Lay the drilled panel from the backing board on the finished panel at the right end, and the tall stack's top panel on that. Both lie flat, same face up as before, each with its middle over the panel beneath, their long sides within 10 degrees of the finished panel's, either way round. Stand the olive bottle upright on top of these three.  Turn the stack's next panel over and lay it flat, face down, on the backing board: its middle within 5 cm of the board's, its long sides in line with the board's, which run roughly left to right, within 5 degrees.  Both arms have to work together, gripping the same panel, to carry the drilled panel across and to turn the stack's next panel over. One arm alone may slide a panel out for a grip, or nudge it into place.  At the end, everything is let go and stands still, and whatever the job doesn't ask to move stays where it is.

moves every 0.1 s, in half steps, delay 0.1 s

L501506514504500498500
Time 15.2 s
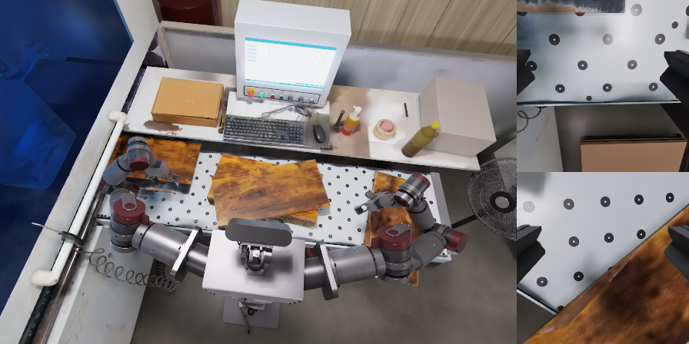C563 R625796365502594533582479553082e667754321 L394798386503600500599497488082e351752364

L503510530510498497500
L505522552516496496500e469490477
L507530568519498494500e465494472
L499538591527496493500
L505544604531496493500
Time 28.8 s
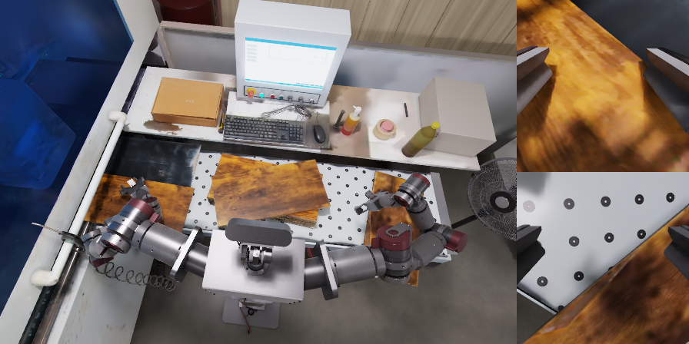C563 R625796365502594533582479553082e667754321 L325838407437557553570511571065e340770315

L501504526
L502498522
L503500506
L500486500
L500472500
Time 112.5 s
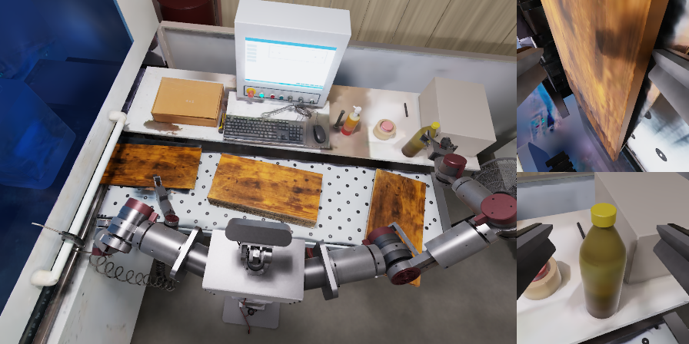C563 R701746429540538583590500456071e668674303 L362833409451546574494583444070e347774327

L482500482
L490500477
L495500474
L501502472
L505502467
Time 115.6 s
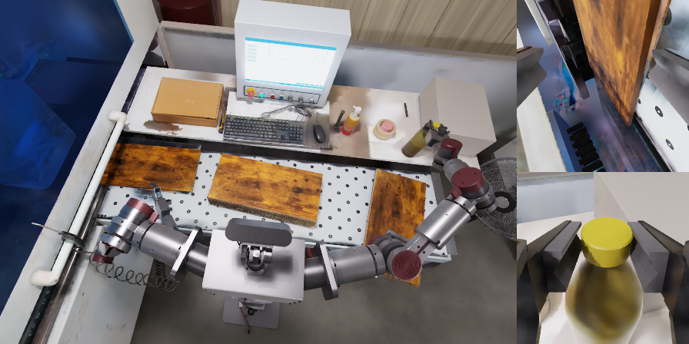C563 R712756452540538583590499457034e665685326 L366824394447531579486588456070e353779320

hold
hold
hold
hold
R500490500
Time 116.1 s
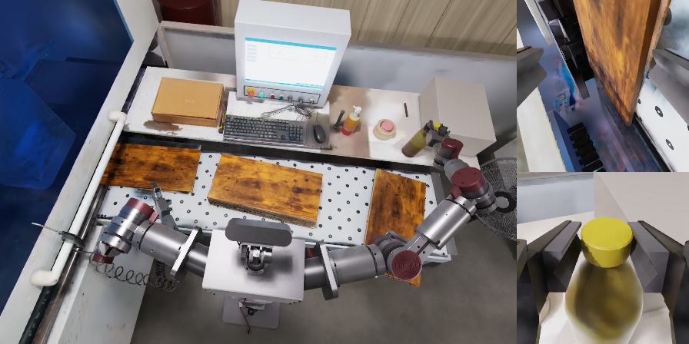C563 R712756452540538583590500457034e665685326 L366824394447531579486588456070e353779320

R500478500
R497468490
R494460483
R487468455502504500490
R479480432502506500490
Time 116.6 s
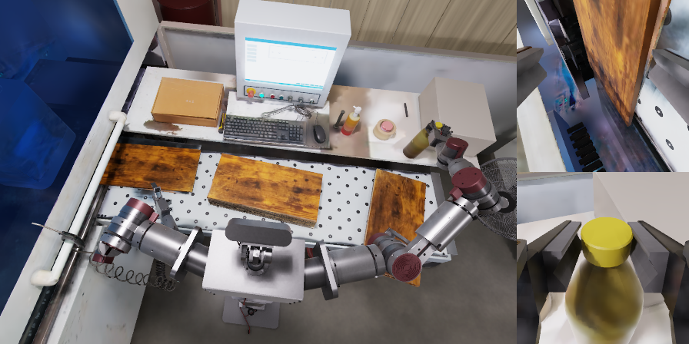C563 R712751447540539583590500456034e664680323 L366824394447531579486588456070e353779320

R477486418504518500490
R474492410502530500490
R475494416502534500490
R474500420502534500490e497504510
R474510422500536498490e489506531
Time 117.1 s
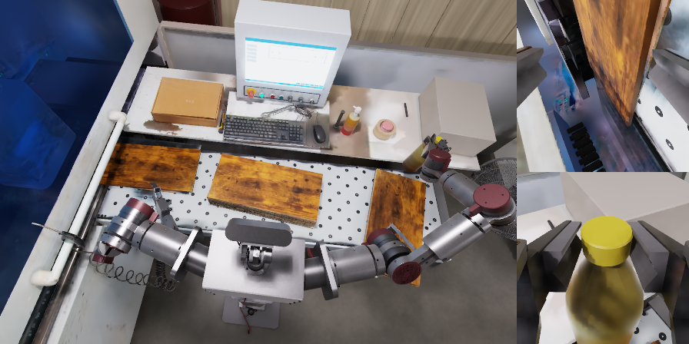C563 R705752425558539572578500437034e666677313 L366824394447531579486588456070e353779320

R476516422500536500490
R474520422500536498490
R474522420498536498490
R471530419496534498490
R471534415498534498490
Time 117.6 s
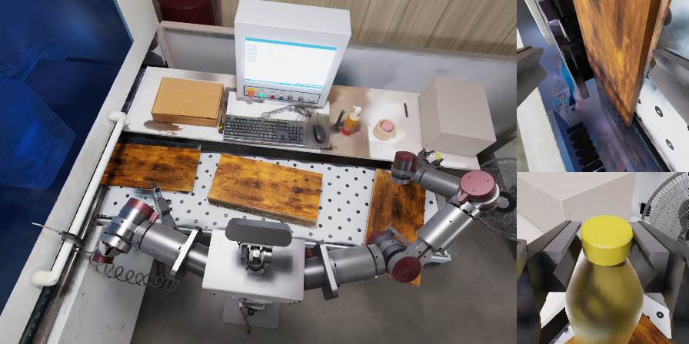C563 R699756404579538548552501414034e660678326 L366824394447531579486588456070e353779320

R473540418498528498490
R474542424496520498490
R479540434496512498490
R482538444498506498490
R488536461
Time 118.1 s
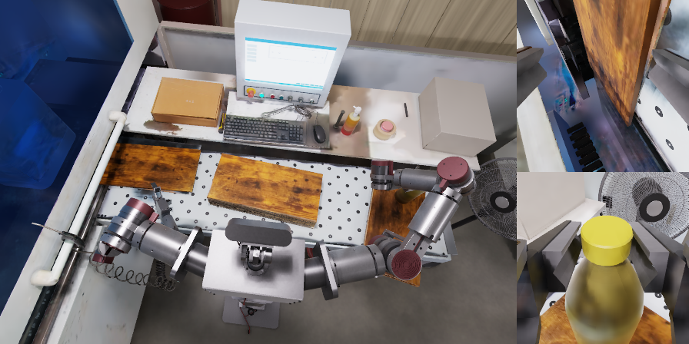C563 R693766384587538531534501406034e652683339 L366824394447531579486588456070e353779320

R491534475e504536518
R497528488e509534513
R501526494
R502520498
R502516500
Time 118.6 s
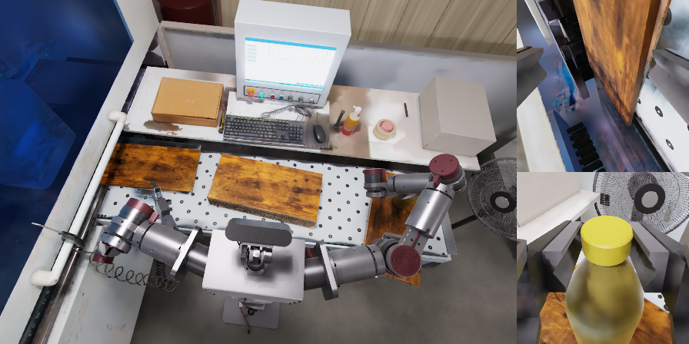C563 R691773380587538531533500406034e652690343 L366824394447531579486588456070e353779320

R502508500500500500521
R500502500498500500521e508510497
R500500500500500500518e508508497
hold
hold
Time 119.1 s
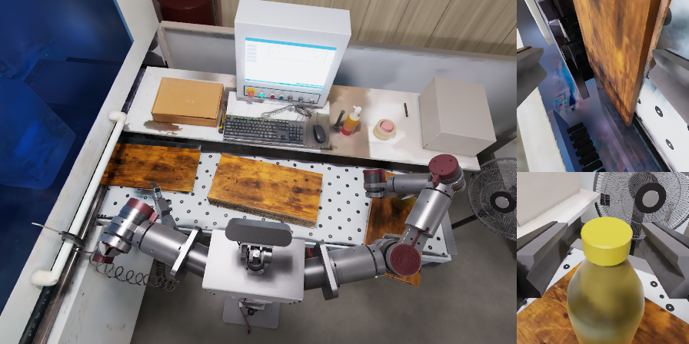C563 R692774381587538531533500406053e652691343 L366824394447531579486588456070e353779320

hold
hold
R490494497500500500522
R479490492500500500522
R460478486500500500515
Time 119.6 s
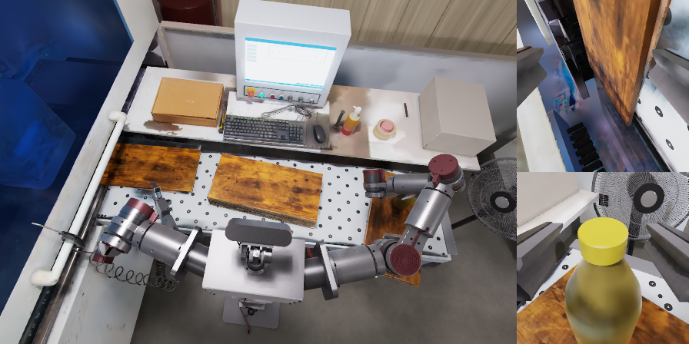C563 R691773380588537530533500406066e652691344 L366824394447531579486588456070e353779320

R446466484
R446462486e485500510
R452464487e489500507
R469476489
R479482494
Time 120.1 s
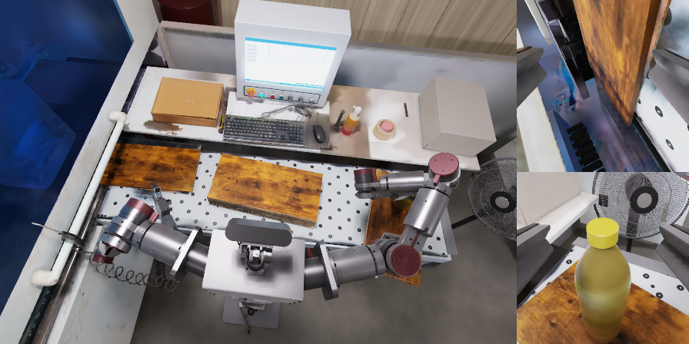C563 R679765376588538530533500405074e648690346 L366824394447531579486588456070e353779320

R490490497
R496496500
hold
hold
hold
